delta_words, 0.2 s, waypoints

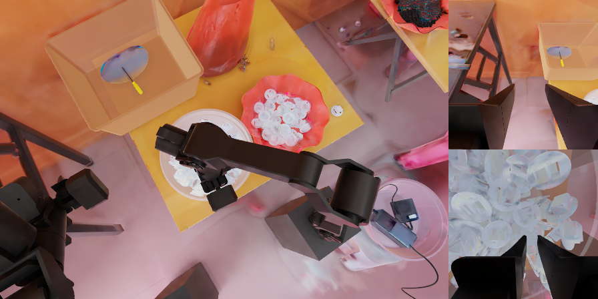R -42 733 118, -3 99 -11, 43 -8 -90, 12. L -313 520 67, -39 64 66, 86 -1 52, 40. Camera 796, -1 97 25, 100 1 0

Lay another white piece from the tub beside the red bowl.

R up 15 tipaway 0 close 8 L right 0 tipaway 0 open 1
